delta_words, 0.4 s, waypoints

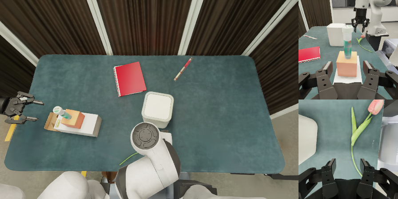R -12 736 86, 0 100 4, -1 4 -100, 49. L -483 651 223, 94 34 -9, -9 0 -100, 60. Camera 863, 0 92 39, 100 0 0

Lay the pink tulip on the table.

R down 3 near 9 tipnear 3 ccw 1 open 1 L right 0 open 1
